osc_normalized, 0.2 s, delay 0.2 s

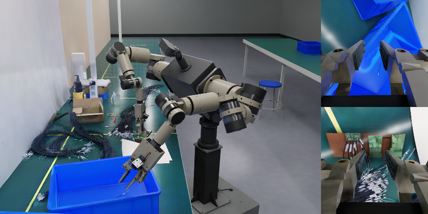R 383 -217 52, -1 2 -100, 75 66 0, 33. L 822 476 218, 50 -29 -82, 35 -79 50, 26. Base. Head -21 66. Camera 1227 1358 859, -50 -80 -34, -85 53 0

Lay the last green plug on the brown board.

[0.002, 0.001, 0.049, 0.000, 0.000, 0.000, 0.17, 0.000, 0.000, 0.000, 0.000, 0.000, 0.000, 0.31, 0.000, 0.000, 0.000, 0.000, 0.000]
